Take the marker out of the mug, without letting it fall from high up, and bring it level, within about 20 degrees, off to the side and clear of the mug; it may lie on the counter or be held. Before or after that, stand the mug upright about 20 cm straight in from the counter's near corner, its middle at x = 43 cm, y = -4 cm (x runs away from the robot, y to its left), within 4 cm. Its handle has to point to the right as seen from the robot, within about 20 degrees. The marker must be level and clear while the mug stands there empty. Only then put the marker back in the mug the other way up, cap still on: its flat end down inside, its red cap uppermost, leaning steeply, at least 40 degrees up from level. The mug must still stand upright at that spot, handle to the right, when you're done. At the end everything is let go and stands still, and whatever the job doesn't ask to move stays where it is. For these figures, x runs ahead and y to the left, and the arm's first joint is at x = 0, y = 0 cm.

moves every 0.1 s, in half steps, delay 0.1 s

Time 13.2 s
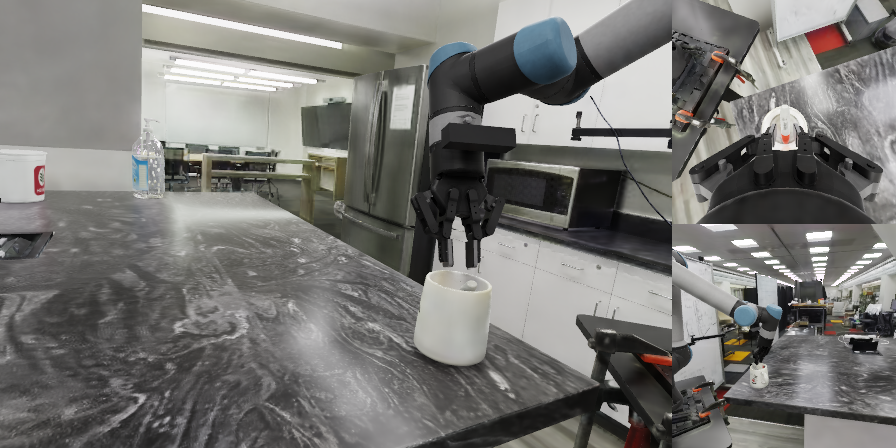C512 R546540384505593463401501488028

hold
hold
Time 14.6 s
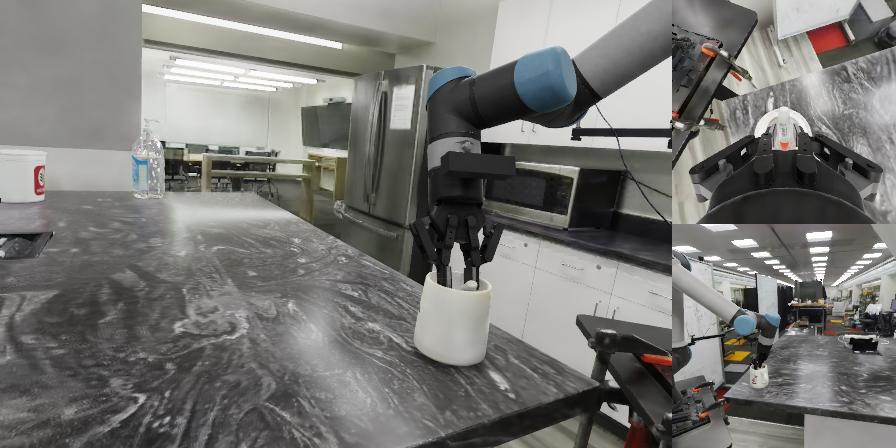C512 R546549381505593463401500486028

R502508494
R502506494
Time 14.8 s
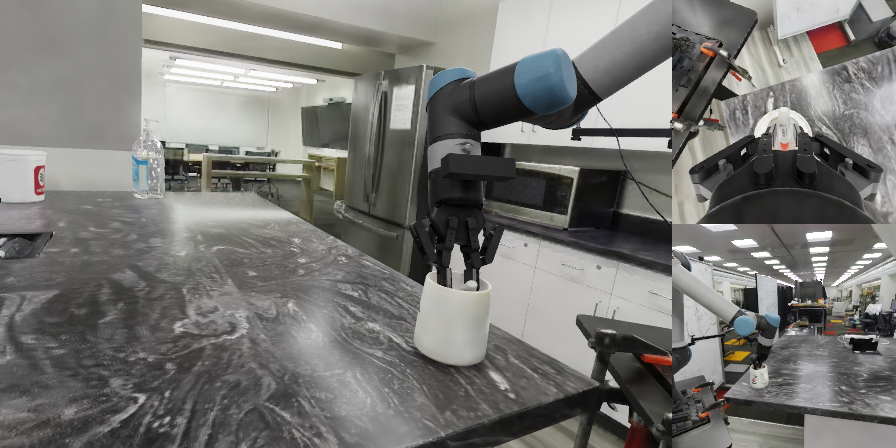C512 R546550381505593463401500486028

R502504494500500500472
R500502496500500500472
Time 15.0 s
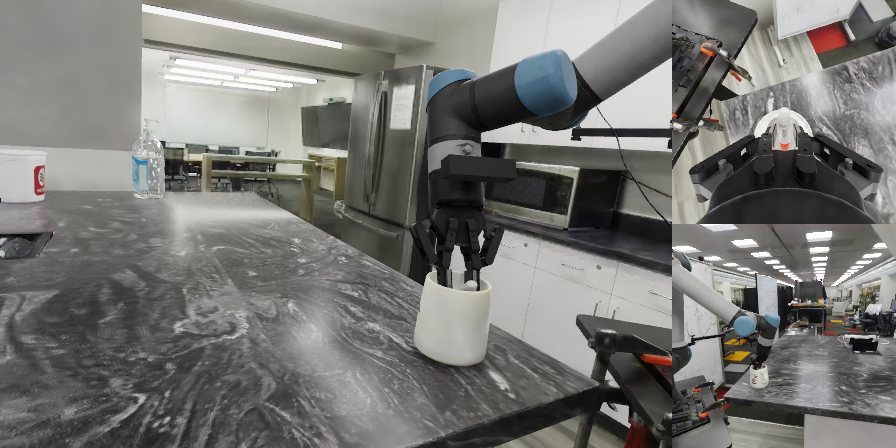C512 R546550381505593463401500486028

R500500498500500500472
hold
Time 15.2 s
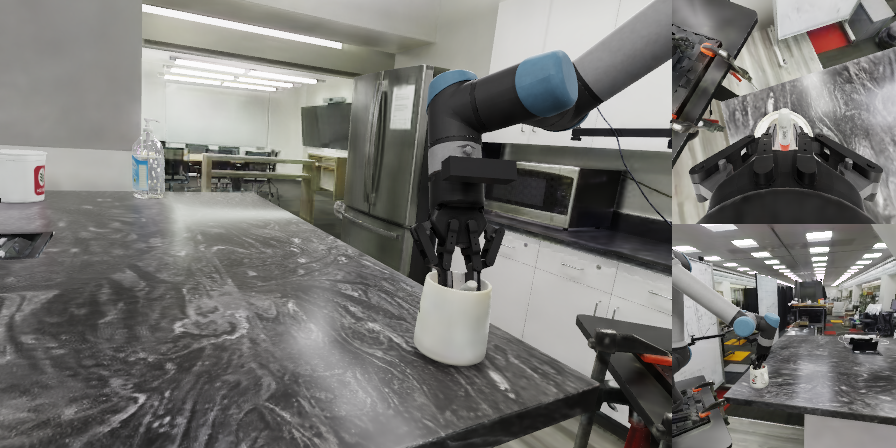C512 R546551380505593463401500486024

R500498500500500500479
R500498500500500500481
